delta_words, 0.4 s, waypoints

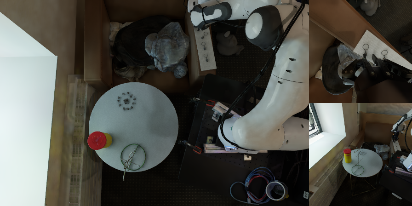R 259 1068 629, 0 100 -3, 64 -2 -76, 31. Camera 1011, 0 99 15, 100 0 0

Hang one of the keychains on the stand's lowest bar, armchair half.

R left 2 up 13 away 11 tipaway 1 cw 3
